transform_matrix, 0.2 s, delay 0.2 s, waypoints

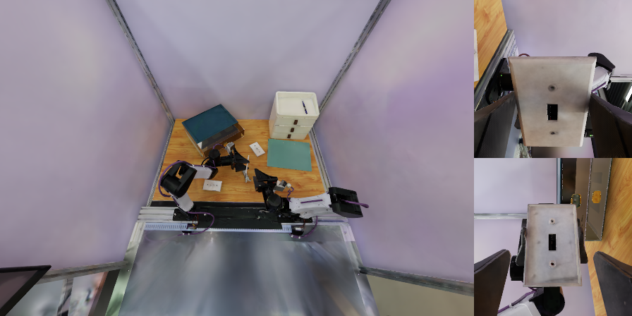R 182 -73 198, 99 17 -1, -1 -1 -100, 85. L 247 -21 194, 15 -99 -1, 0 -1 100, 69. Camera -158 25 954, 50 1 -86, 2 -100 0
right matrix: 0.166 -0.006 0.986 0.182 -0.986 -0.010 0.166 -0.073 0.009 -1.000 -0.007 0.198; gripper: 0.085
left matrix: 0.989 0.003 0.148 0.247 0.148 -0.007 -0.989 -0.021 -0.002 1.000 -0.007 0.194; gripper: 0.069

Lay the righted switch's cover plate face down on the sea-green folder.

right matrix: 0.335 -0.006 0.942 0.192 -0.942 -0.015 0.335 -0.047 0.012 -1.000 -0.010 0.198
left matrix: 0.988 0.005 0.153 0.247 0.153 -0.011 -0.988 -0.021 -0.003 1.000 -0.011 0.194; gripper: 0.056
